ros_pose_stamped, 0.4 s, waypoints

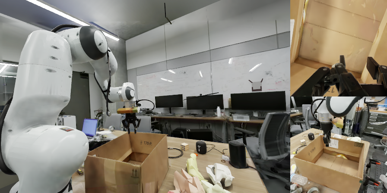R 543 181 314, 2 -4 -100, -47 88 -4, 40. Camera -91 -386 538, 82 57 3, 57 -82 -6
pose: {position: {x: 0.5432, y: 0.1807, z: 0.3142}, orientation: {x: -0.242, y: 0.970, z: -0.020, w: 0.007}}
gripper: {position: 0.0397}

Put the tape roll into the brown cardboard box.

pose: {position: {x: 0.5217, y: 0.3454, z: 0.3059}, orientation: {x: -0.213, y: 0.976, z: -0.037, w: 0.015}}
gripper: {position: 0.0403}
